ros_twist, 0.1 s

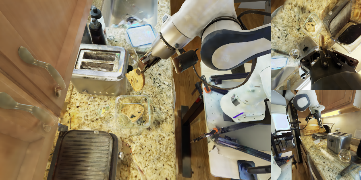R 505 43 293, 52 17 -84, 55 69 47, 12. Camera 494 400 828, 4 -46 -89, -100 -9 0

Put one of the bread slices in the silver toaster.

twist: {linear: {x: 0.124, y: -0.057, z: 0.071}, angular: {x: -0.53, y: -0.22, z: 0.44}}
gripper: {position: 0.012}
